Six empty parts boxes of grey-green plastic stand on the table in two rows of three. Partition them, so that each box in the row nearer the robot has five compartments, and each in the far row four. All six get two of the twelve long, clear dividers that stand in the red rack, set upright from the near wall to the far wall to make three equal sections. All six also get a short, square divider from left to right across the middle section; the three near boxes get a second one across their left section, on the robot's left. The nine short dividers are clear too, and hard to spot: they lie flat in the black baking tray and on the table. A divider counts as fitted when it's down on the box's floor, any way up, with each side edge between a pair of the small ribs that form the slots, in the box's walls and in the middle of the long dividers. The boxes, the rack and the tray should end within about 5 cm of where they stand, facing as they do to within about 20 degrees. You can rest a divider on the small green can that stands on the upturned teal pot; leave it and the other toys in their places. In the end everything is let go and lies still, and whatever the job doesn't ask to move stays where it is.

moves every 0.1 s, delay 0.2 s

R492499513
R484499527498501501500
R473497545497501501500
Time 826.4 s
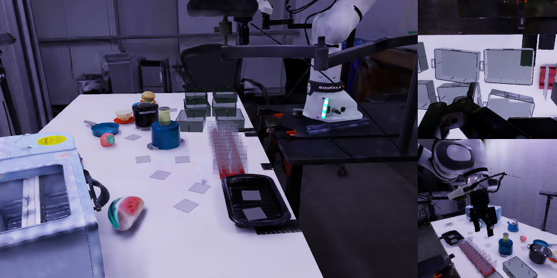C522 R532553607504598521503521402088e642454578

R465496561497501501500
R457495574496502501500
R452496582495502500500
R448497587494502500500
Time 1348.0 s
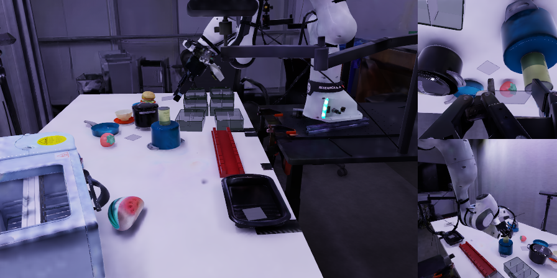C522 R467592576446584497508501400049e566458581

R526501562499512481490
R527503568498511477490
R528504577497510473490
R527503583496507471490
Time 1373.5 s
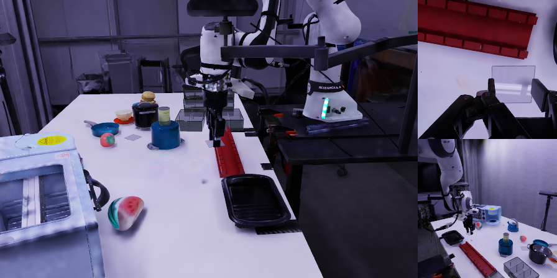C522 R499606502498600502523502403048e562463562

R451469567
R448469566
R446469565
R446470564
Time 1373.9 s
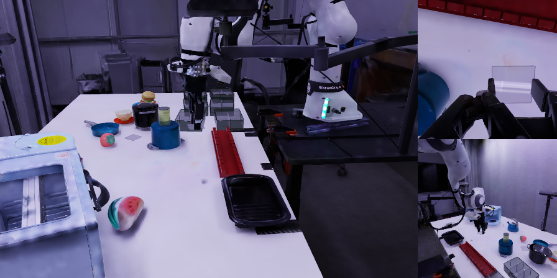C522 R484600524498600501523502403048e562461571

R449472559
R451475554
R455480546
R458485540
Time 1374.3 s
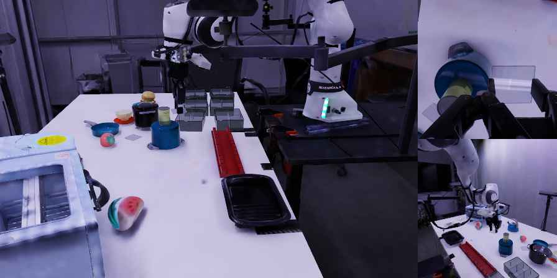C522 R469593545498600502523503403048e561461577

R465499529497499499490
R472510520497499499490
R480518509497499499490
R486520502
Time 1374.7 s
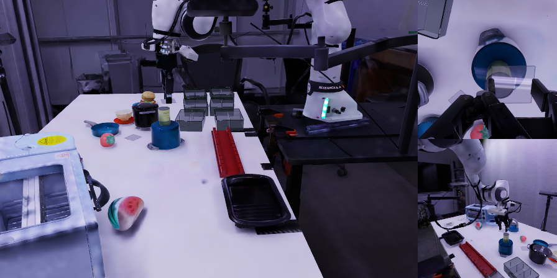C522 R460590558497600502524503403048e558462581

R488513499
R487505499
R487498500
R488497500
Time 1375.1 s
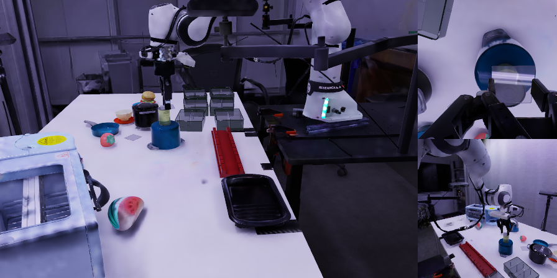C522 R459596560500600501524501403048e554466582

R489497500
R489497500
R490497501
R493498501
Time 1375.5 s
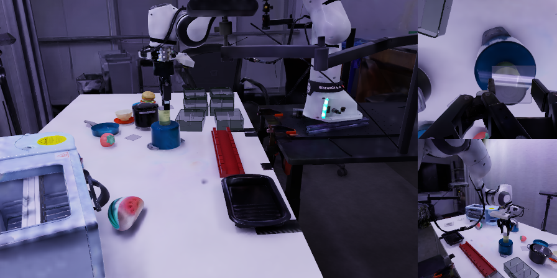C522 R458596560500600501524501403048e554466582

R496499500
hold
hold
hold
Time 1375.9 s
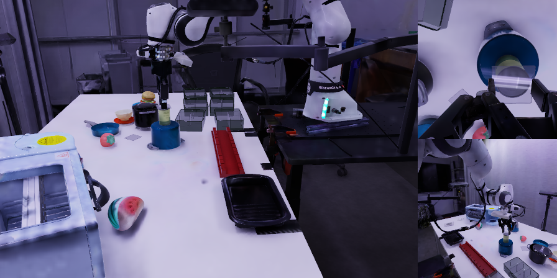C522 R455596560498600501525501403048e553467583

hold
R501501499
R501502499
R501502499500500500522
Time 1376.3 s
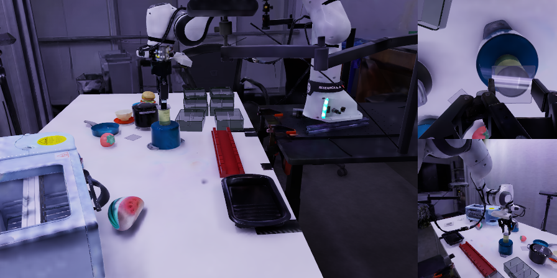C522 R455596560498600500524501403048e553467583

R501502499500500500522
R501502500500500500522
R501501500500500500514
R501500500500500500505
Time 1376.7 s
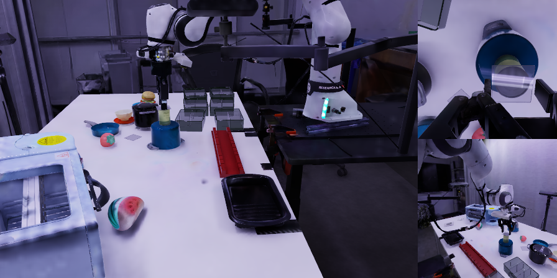C522 R455596560498600500524500403061e553467583

hold
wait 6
R504501500498500508500
R506502501496500516500
R512502503495500521500
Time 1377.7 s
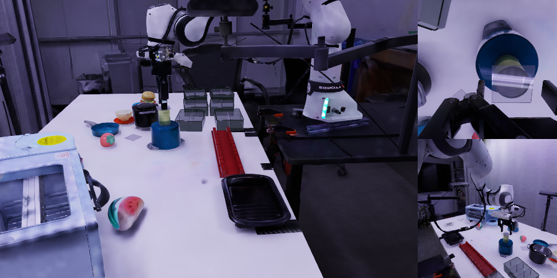C522 R455596560497600500524500403071e553467583

R519499506495500523500
R522495507496500524500
R523493508496500524500
R523493507496501524500
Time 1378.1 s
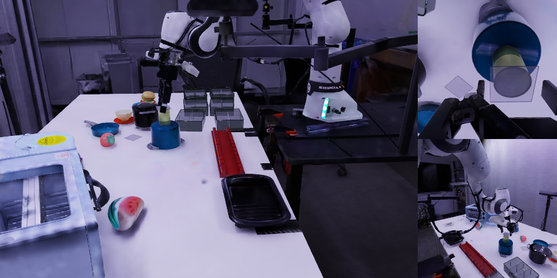C522 R454599559476597492524498403071e555465584

R522493504495501524500
R521494501495501524500
R519495498494500524500
R513498497495500516500
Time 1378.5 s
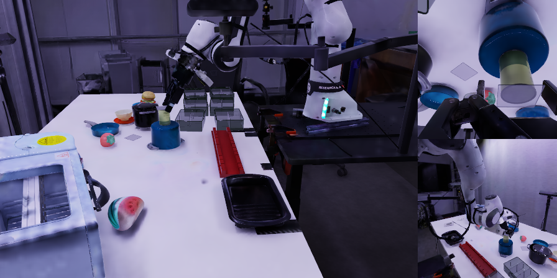C522 R458599562450586488524500403071e556464582

R508502498497501508500
R502501499499501503500
R498498498
R499497498
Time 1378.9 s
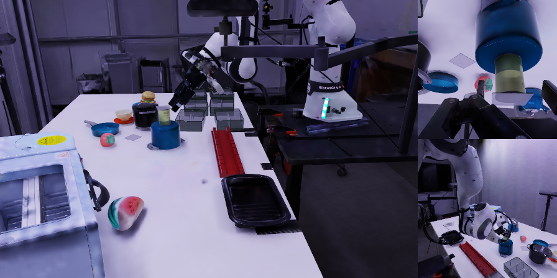C522 R462599562437576484524499403071e553467579

R499498498
R499499498
R500499498
hold
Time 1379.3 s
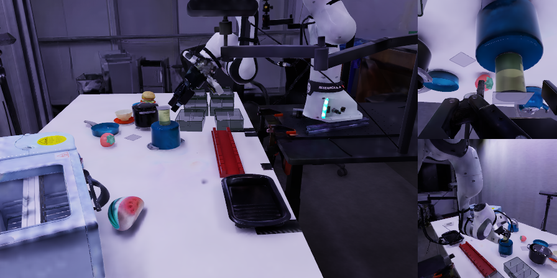C522 R462598562436575484524500403071e553467579

hold
hold
hold
hold
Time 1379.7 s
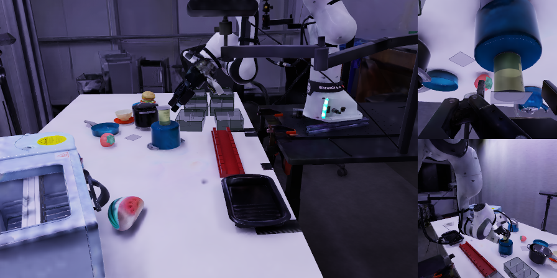C522 R462598561436575484524500403071e553467578

hold
R500499500500500500465
R500499500500500500465
R500499500500500500467
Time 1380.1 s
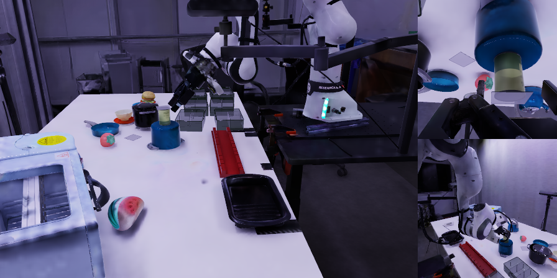C522 R462598561436575484523500403070e553467578

R500499500500500500477
R500499500500500500486
R500499500500500500487
R500499500500500500487
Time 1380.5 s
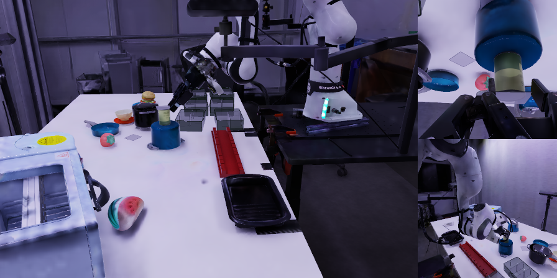C522 R462598561436575484523500403048e553467578

R500499500500500500487
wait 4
R501494500
R501488500
R502480507501505496490
R505475514502510492490
R511480530502515487490
R516486541502518483490
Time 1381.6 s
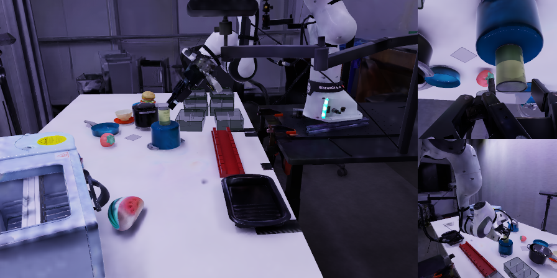C522 R460595562436576486521500402048e556465578

R521496555501519477490
R523503564500519473490
R521506570499517469490
R518507573497515467490e506497524
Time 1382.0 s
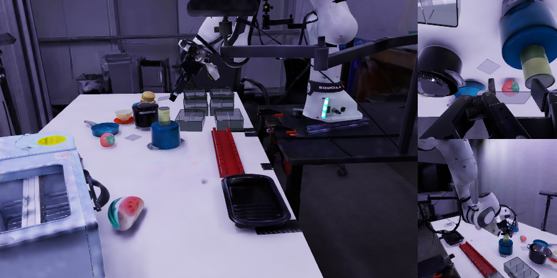C522 R463592574449586498503499400048e565458579

R515507571496510466490e492505522
R512509566494504465490
R510511564493499464490
R507516566493496464490
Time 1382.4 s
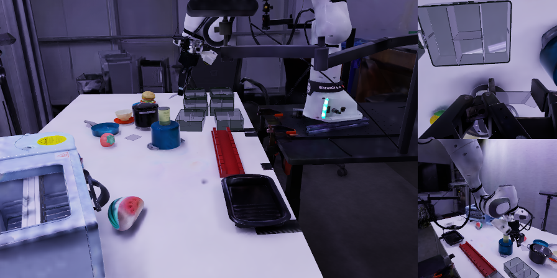C522 R471592597481598502485499401048e569456586

R504521568493493463490
R502524570493490463490
R501526573495487463490
R501527577496486463490
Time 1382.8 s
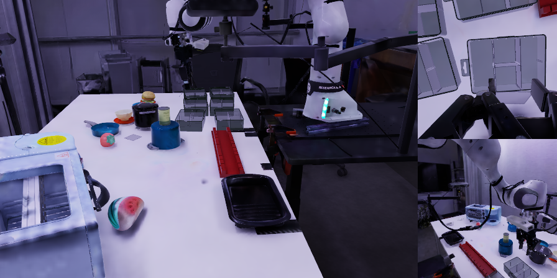C522 R477591616517598495486498401048e562462593

R501527577498485466490
R500526577499486468490
R500525571499487472490
R499523565500489476490
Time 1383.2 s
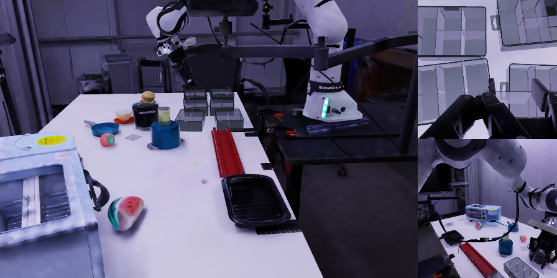C522 R482594637551586496496497400048e545479601

R498525555500491481490
R498528546500492485490
R497531531500494490490
R496532521500496494490
